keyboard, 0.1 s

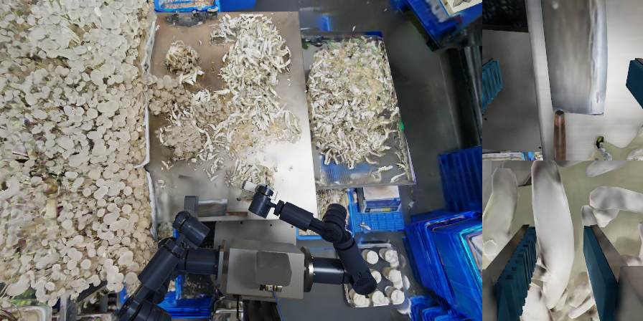R 85 1218 26, -6 100 4, -94 -7 34, 25. L -199 1077 -87, -2 100 -1, 1 1 100, 71. Camera 1242, 1 99 15, 100 -1 0

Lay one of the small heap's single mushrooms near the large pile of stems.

R> f1 x11 L> x1
